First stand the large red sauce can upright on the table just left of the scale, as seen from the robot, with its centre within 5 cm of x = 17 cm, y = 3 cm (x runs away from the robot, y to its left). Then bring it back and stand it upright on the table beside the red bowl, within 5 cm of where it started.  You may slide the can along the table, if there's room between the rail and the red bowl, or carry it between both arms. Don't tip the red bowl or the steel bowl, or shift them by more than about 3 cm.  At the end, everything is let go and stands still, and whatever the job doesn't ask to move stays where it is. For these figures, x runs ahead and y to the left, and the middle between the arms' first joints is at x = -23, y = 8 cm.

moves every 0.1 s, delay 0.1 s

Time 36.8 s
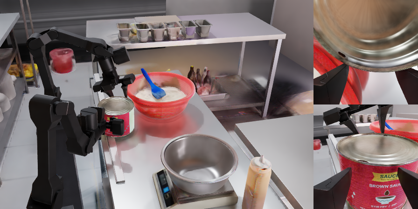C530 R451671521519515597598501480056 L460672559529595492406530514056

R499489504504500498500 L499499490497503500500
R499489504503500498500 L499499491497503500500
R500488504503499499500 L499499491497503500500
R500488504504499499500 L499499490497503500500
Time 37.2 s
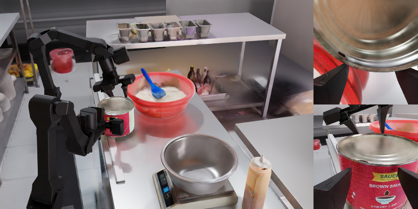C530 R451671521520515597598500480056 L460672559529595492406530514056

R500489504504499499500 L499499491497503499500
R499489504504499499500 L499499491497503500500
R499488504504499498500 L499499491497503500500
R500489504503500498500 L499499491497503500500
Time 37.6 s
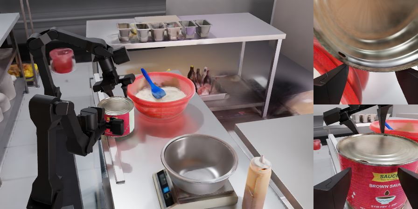C530 R451671521519514597598501481056 L460672559529595492406530514056

R500489504503500499500 L499500491497503500500
R500488504504499499500 L499500490497503500500
R500488504504499499500 L499499490497503500500
R500488504503499499500 L499499490497503500500
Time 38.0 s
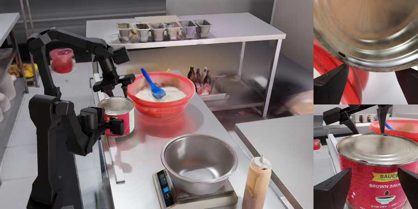C530 R451671521519514597598501480056 L460672559529595491406530514056

R499488505503499498500 L499499491498503500500
R499488504504500498500 L499499491497503500500
R499488504504499499500 L499499491497503500500
R499489504504499499500 L500499491497503499500
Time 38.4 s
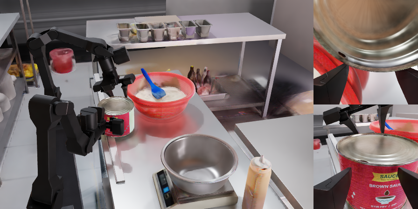C530 R451671521520514597598500480056 L460672559529595491406530514056

R500488505504499499500 L499499490497503500500
R499488504503499499500 L499499491497503500500
R500488504504500499500 L499498491497503500500
R500488504504500498500 L499498491498503499500
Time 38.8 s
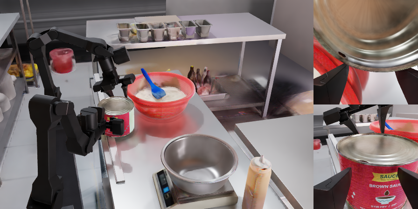C530 R451671521519515597598501480056 L460672559529595491406530514056

R499489504503499498500 L500498490498503499500
R500489504503499499500 L499499491497503500500
R500488504504499499500 L499499491497503500500
R499488504504499499500 L499499490497503500500
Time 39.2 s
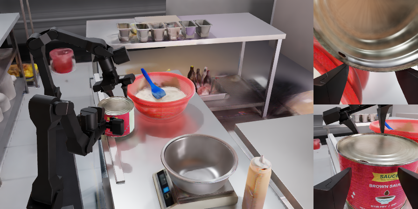C530 R451671521519515597598500480056 L460672559529595492406530514056

R499488504504499499500 L499499491497503500500
R499488504504499499500 L499499491497503500500
R500489504503500498500 L499499490497503500500
R500489504503500498500 L499499491497503500500
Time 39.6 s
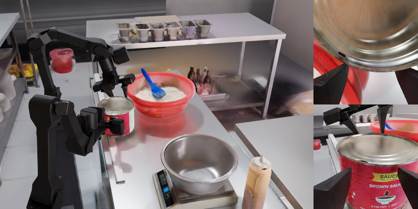C530 R451671521519514597598501480056 L460672559529595492406530514056

R499488504504499499500 L499499491497503500500
R499488504504499499500 L499499491497503500500
R500488504504499499500 L500499490497503499500
R500489504503499499500 L499499490497503500500
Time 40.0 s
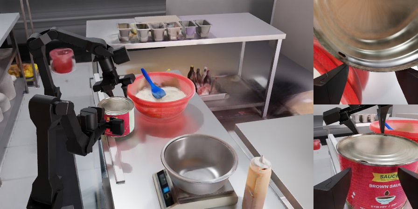C530 R451671521520514597598500480056 L460672559529595491406530514056

R500489504503500499500 L499499490497503500500
R500488504504502498500 L500499490497503500500
R500488503504502498500 L500499489497503500500
R500489502504502499500 L500499488497503500500
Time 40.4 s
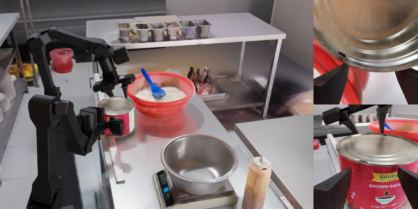C530 R451671521522514597598500478056 L460672559529595492406530514056

R502489500504502499500 L501499486497503500500
R503489498503502499500 L502499484497503500500
R505489495503502499500 L503499480497503500500
R505489493503502499500 L504498478498503499500
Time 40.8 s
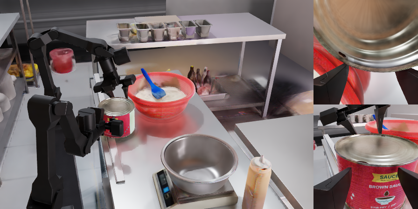C530 R452671519524514596597500475056 L461672557529595492406530514056

R506489492503502499500 L505498477497503499500
R505489492503501499500 L505498477497503500500
R503489495504500499500 L503498481497503500500
R503489495504501499500 L503498480497503500500
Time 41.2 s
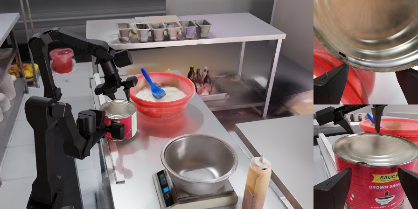C530 R455671514528515595596500472056 L463672552529595492406530514056

R505489494503501498500 L505498479497503500500
R505489496503501498500 L504498481497504500500
R505489496503502499500 L505498481497505499500
R504490495503502499500 L506498478497505499500
